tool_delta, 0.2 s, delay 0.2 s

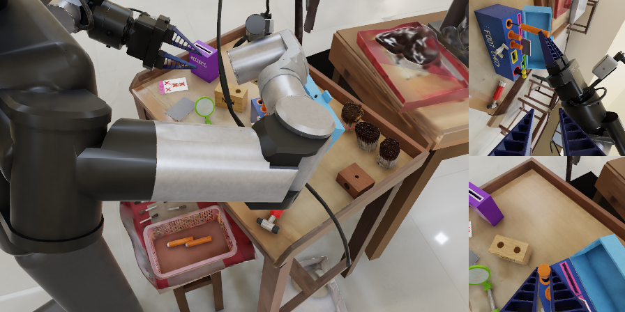R 68 673 787, 4 68 73, 100 0 -6, 14. L -88 585 733, 92 38 -10, 39 -89 23, 32. Camera 853, 0 79 62, 100 0 0

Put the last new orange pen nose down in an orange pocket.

R470501525500499501486 L500500500500500500501
